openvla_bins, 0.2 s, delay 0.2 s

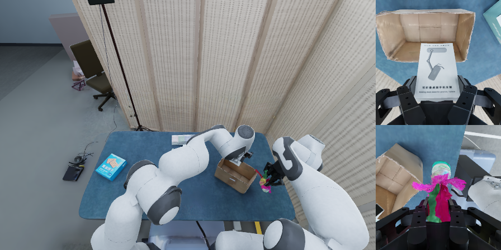R 418 301 862, -38 73 57, 11 64 -76, 28. L 315 170 978, 20 43 88, -80 -44 40, 65. Camera 1121, 1 -67 -74

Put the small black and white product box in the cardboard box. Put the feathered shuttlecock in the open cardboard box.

128 128 128 128 128 128 83 128 139 140 128 128 128 74
